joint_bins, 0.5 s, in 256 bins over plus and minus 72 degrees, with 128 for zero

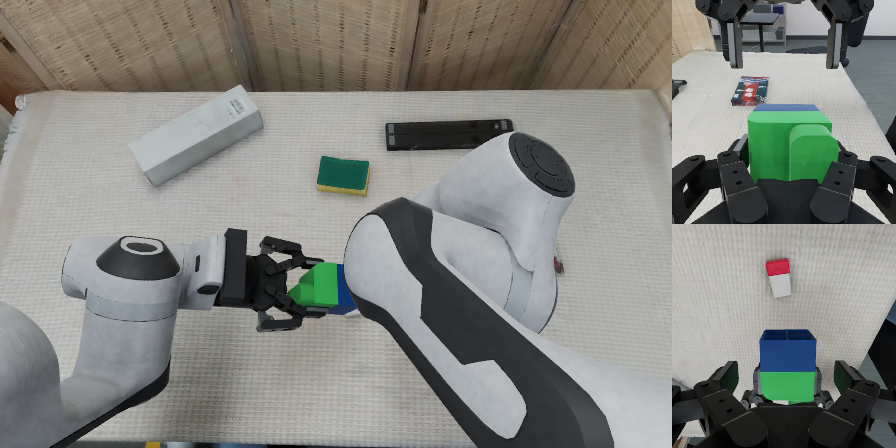R joints 18 -10 0 -143 35 135 36, 427 -39 219, -2 42 -91, -100 -4 0, 85. L joints 20 6 -24 -146 -81 117 103, 422 26 168, 3 -91 -42, -100 -4 1, 59. Camera 234 -12 857, 39 2 -92, 1 -100 -2

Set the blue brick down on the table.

134 140 130 127 139 142 121 255 128 128 128 128 128 128 128 59
